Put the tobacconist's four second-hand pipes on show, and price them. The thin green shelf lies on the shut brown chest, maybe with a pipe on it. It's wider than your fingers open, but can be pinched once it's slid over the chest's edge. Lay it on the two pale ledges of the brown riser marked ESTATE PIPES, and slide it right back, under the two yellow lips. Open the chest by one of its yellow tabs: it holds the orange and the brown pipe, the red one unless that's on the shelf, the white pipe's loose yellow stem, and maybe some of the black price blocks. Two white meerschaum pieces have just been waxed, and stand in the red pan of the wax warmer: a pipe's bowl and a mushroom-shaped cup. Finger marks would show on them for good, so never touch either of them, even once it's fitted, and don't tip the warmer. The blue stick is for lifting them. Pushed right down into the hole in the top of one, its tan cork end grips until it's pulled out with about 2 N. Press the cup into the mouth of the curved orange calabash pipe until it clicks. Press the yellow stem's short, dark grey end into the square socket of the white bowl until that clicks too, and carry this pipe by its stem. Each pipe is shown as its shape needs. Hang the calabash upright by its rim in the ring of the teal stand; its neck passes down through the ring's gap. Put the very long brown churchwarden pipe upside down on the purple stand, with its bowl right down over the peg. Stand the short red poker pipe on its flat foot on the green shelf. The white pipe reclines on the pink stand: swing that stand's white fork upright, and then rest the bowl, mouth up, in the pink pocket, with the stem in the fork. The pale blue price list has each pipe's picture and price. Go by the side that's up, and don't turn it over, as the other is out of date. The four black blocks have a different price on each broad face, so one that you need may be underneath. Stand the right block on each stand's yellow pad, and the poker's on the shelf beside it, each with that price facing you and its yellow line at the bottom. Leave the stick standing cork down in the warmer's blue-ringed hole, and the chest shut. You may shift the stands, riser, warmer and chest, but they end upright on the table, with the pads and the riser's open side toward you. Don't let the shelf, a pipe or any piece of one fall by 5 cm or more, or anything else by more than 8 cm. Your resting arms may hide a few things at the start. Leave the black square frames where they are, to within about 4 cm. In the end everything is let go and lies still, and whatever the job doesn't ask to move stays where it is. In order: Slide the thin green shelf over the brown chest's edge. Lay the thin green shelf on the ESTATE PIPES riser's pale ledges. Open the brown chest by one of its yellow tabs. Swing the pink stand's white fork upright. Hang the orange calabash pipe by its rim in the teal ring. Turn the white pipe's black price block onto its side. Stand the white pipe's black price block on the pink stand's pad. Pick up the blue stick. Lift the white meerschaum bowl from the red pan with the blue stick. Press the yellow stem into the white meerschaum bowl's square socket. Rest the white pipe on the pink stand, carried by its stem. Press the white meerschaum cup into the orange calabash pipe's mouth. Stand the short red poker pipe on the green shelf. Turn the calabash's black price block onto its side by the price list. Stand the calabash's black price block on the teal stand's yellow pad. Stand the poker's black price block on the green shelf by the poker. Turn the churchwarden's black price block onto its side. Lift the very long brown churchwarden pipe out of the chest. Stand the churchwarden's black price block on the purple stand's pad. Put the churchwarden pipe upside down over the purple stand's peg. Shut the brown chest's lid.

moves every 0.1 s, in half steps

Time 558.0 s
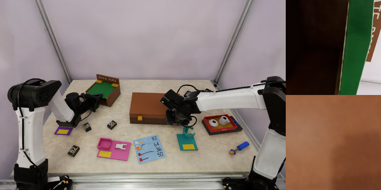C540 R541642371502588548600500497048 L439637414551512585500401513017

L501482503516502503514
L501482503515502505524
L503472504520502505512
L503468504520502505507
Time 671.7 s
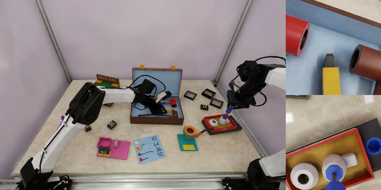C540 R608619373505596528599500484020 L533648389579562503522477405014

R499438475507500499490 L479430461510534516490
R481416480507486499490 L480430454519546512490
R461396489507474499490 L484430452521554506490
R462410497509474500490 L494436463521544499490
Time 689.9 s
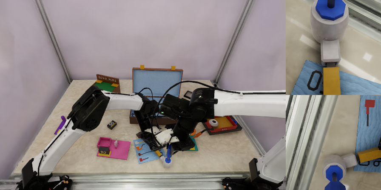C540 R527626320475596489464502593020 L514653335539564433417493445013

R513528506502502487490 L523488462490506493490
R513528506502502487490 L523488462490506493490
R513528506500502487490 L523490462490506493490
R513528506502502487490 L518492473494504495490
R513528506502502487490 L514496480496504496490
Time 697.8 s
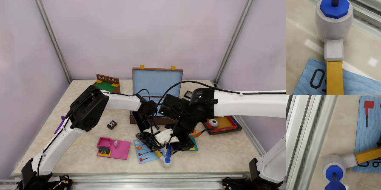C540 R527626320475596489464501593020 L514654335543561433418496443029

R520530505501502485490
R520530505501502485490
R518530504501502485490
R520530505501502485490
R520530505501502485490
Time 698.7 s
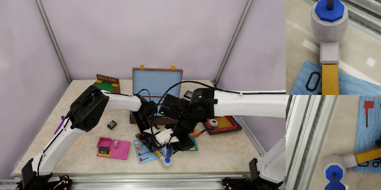C540 R527626320475596489464501593020 L514653334542560432417494444029

R518530504501502485490 L464406536488480523500
R520530505501502485490 L468420533489470532500
R520530505501502485490 L468438520485462539500
R520530505501502485490 L471444506486460542500
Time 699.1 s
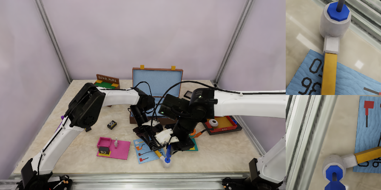C540 R527626320475596489464501593020 L511647338541561433426480436029

R520530505501502485490 L473444500486460542500
R520530505501502485490 L474446498486458542500
R518530504501502485490 L475452501486458542500
R518530504501502485490 L472456497483456543500
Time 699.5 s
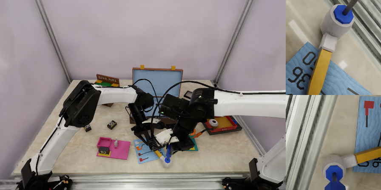C540 R527626320475596489464501593020 L508644337540564435444461427029

R518530504501502485490 L473458500486456542500
R520530505501502485490 L474458498487456540500
R520530505501502485490 L477456502488456539500
R518530504501502485490 L480458504490456538500
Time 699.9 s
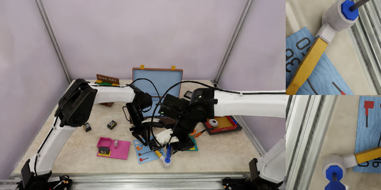C540 R527626320475596489464501593020 L505642335539567436468445423029

R520530505501502485490 L482460505490454538500
R520530505501502485490 L484464505490454538500
R518530504501502485490 L486464506491454536500
R518530504501502485490 L489466508492454534500
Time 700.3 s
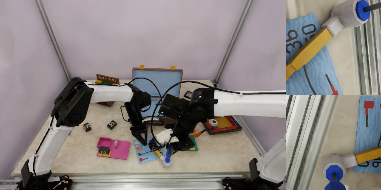C540 R527626320475596489464501593020 L503641335538570439495436424029

R520530505501502485490 L490466506492454534500
R520530505501502485490 L492466507492454534500
R518530504501502485490 L494468508492454534500
R518530504501502485490 L495468506492454534500
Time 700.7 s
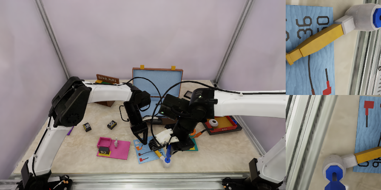C540 R527626320475596489464501593020 L502640335537572441522432430029

R520530505501502485490 L496470504494454535500
R520530505501502485490 L498470504494454535500
R520530505501502485490 L501468503495454533500
R518530504501502485490 L502470505495452533500
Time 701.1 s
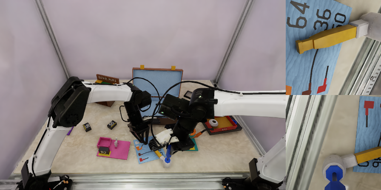C540 R527626320475596489464501593020 L503641335535575444547434441029

R520530505501502485490 L505470509496452531500
R518530504501502485490 L505470512496452531500
R520530505501502485490 L507468512496452531500
R520530505501502485490 L512468512497452530500
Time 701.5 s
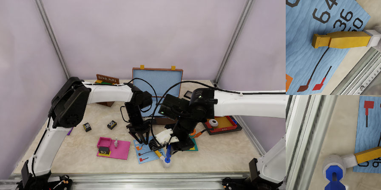C540 R527626320475596489464501593020 L503641335533578446569442458029

R520530505501502485490 L514468516497452530500
R518530504501502485490 L517470515497450528505
R518530504501502485490 L516472517497450530505
R520530505501502485490 L514478516497450530500
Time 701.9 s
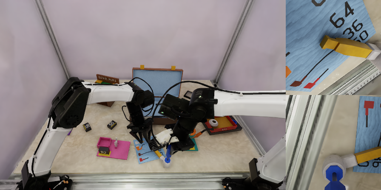C540 R527626320475596489464501593020 L505640336532580450584452477033

R520530505501502485490 L516478517497450530500
R518530504501502485490 L516482517497448530500
R518530504501502485490 L514486516496448531500
R518530504501502485490 L514490516496446531500
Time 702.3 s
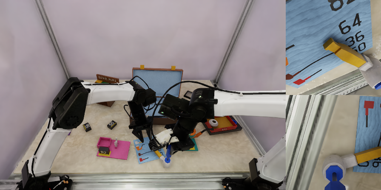C540 R527626320475596489464501593020 L507639337532583453593463498033

R518530504501502485490 L514492516496446531500
R520530505501502485490 L514496516494446530500
R520530505501502485490 L514498518494446530500
R518530504501502485490 L515500519495448529500
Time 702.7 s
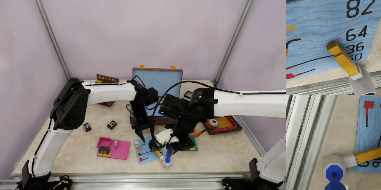C540 R527626320475596489464501593020 L509639338531585457595477522033

R518530504501502485490 L514500516496448527500
R520530505501502485490 L514500516496450527500
R518530504501502485490 L515498514497450525500
R518530504501502485490 L518496518497450523505
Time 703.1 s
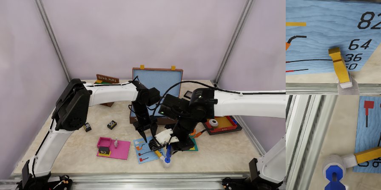C540 R527626320475596489464501593020 L511640339529587459590490543034

R520530505501502485490 L516498517497450523505
R518530504501502485490 L513496515500462518500
R518530504501502485490 L511496514503474513500
R520530505501502485490 L507496512504486506500
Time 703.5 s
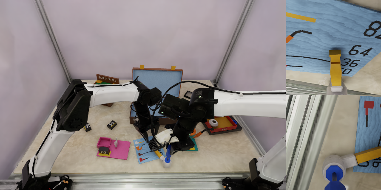C540 R527626320475596489464501593020 L512640340528588462582498557038

R520530505501502485490 L505496513505492503500
R518530504501502485490 L503496513505494503500
R520530505501502485490 L503496513505496503500
R520530505501502485490 L504494511506496501500
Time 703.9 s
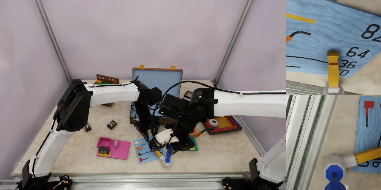C540 R527626320475596489464501593020 L513640341528589463581498559038

R518530504501502485490 L503496508
R518530504501502485490
R520530505501502485490
R518530504501502485490
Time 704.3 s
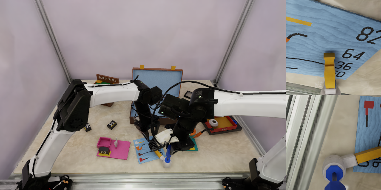C540 R527626320475596489464501593020 L513640342528589465580498559038

R520530505501502485490
R518530504501502485490
R518530504501502485490 L499496497
R518530504501502485490
R520530505501502485490 L499498497
R520530505501502485490
R518530504501502485490 L499498497
R518530504501502485490 L498522486497502501500
R520530505501502485490 L497546474494502504500
R520530505501502485490 L501556471494502504500
R518530504501502485490 L511550474
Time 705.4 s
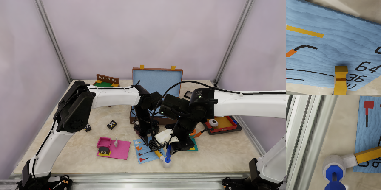C540 R527626320475596489464501593020 L512645339526589463581501558038

R520530505501502485490 L517540484
R518530504501502485490 L517540488
R518530504501502485490 L514540489
R518530504501502485490 L512542488
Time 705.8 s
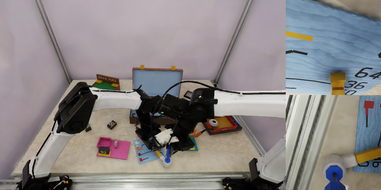C540 R527626320475596489464501593020 L514648337527589464582498558038

R520530505501502485490 L507540490
R520530505501504485490 L505540489
R518530504501502485490 L504538491
R518530504501502485490 L503536490
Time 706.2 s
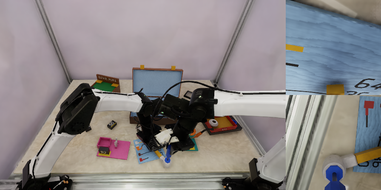C540 R527626320475596489464501593020 L515651336528589464581498558038

R518530504501502485490 L501534489
R520530505501502485490 L505524494497498501500
R520530505501502485490 L511514501
R520530505501502485490 L508512502
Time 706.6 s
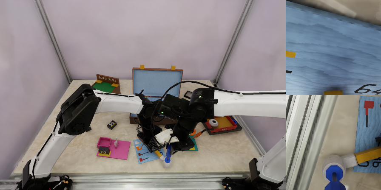C540 R527626320475596489464501593020 L516653335528589465581497558038

R518530504501502485490 L506512501
R520530505501502485490 L506510501
R518530504501502485490 L506508501
R518530504501502485490 L506508501
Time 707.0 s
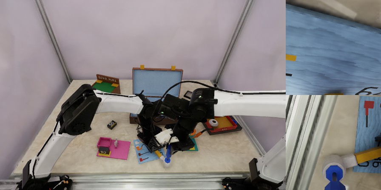C540 R527626320475596489464501593020 L516653335528589465581498558038

R518530504501502485490 L505508503
R520530505501502485490 L504508500
R518530504501502485490 L501506498
R518530504501502485490
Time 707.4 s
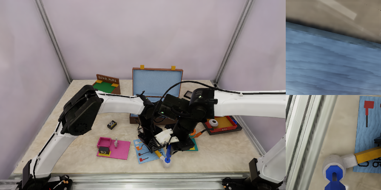C540 R527626320475596489464501593020 L517655335528589465581498559038

R518530504501502485490
R520530505501502485490
R520530505501502485490
R518530504501502485490
R520530505501502485490 L498498499499500497462
R520530505501502485490 L498498499501500498461
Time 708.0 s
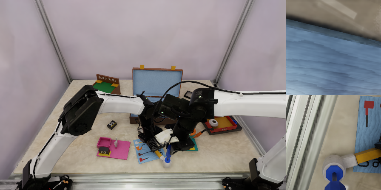C540 R527626320475596489464501593020 L517654335528589464581498559017

R520530505501502485490 L498498499501500498478
R520530505501502485490 L498498499501500498487
R518530504501502485490 L498500499501500498487
R520530505501502485490 L498500499501500498487
R520530505501502485490
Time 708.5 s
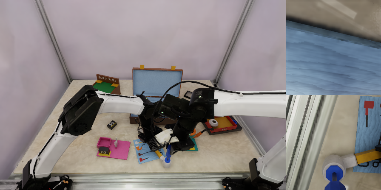C540 R527626320475596489464501593020 L517655335529589464581498559013

R518530504501502485490
R518530504501502485490
R520530505501502485490
R518530504501502485490
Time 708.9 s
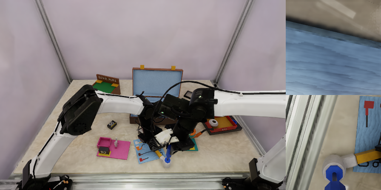C540 R527626320475596489464501593020 L517655335529589464581497559013

R518530504501502485490
R520530505501502485490
R520530505501502485490
R518530504501502485490
R518530504501502485490
R520530505501502485490
R520530505501502485490
R520530505501502485490
R510516503499502493490 L495506502500500504490
R499502502500500500490 L489512504503500508490
R495496502501500503490 L484518505504500511490
R489492504502500505490 L481524506505500513490
R489488504502500505490 L481524506505500513490
R488482505503500508490 L481524506505500513490
R488476505503500508490 L482524505503500513490
R488472505501500507490 L482524505503500513490
R488464505501500507490 L482524505503500513490
R488456505503500508490 L482524505503500513490
R488448505502500505490 L482522505503500513490
R491442505 L482522505504500511490
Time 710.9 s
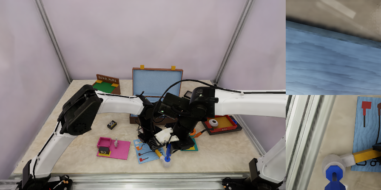C540 R527625320475596490464501593020 L517655335529589464581497559013

R493440501 L485518504504500511490
R495448502501500503490 L487516503503500508490
R496452500 L489512504501500507490
R495460502 L490512502501500507490
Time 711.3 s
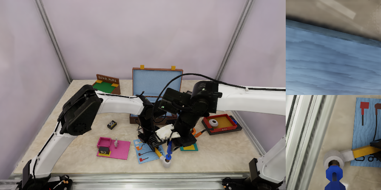C540 R527619320475596489464501593020 L517655335529589465581497559013

R495458502501500503490 L496504500498500504490
R496454503500500500490 L501498498498500499490
R494456504
R491466505
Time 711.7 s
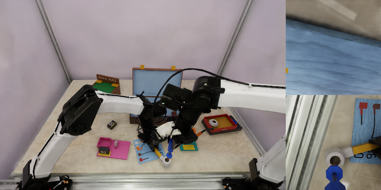C540 R527616320476597489464502593020 L517655335528589465581498559013

R495478502
R494482504
R491480505
R488478505502500505490
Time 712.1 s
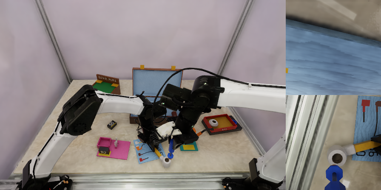C540 R528615320477597489464503593020 L517655335528589465581498559013

R488480505502500505490
R494488504
R497496501
hold
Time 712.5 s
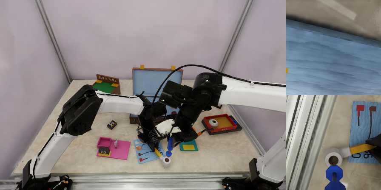C540 R527613320476596489464501593020 L517655335528589465581498559013

hold
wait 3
R513488524500508500490
R527478549500518500490
R540470569500526500490
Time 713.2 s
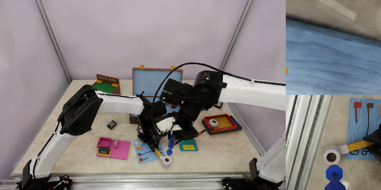C540 R527612321476596490466502594020 L517655335528589465581498559013

R550464580500530500490
R554462576500530500490
R554460571500528500490
R559460567501528503490
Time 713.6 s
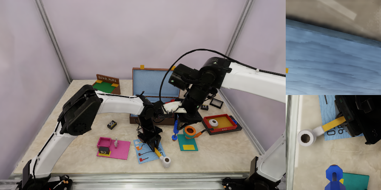C540 R535607337474596495485501599020 L517655335528589465581498559013

R563462562501528503490
R567466560501528503490
R570466557503530504490 L500480500
R572466558505530507490 L498462499501504498490
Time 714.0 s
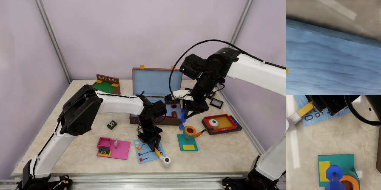C540 R544604348474597499501501600020 L517655335528589464581498559013

R575466557505530507490 L496444498
R554470535507520508490 L502444501502506496490
R553474533507520508490 L502436505510514489490
R556480532508522506490 L497430510515522483490
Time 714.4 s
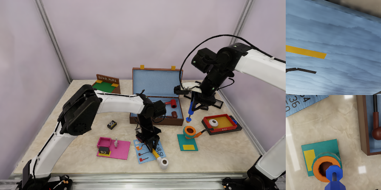C540 R553602356473596504515500599020 L514653333522590462583503556013

R570484543508528506490 L488424510520528478490
R557488535506522505490 L495424511520522478490
R558498531506522505490 L491418509520524477490
R559508529508522506490 L489418513523526476490
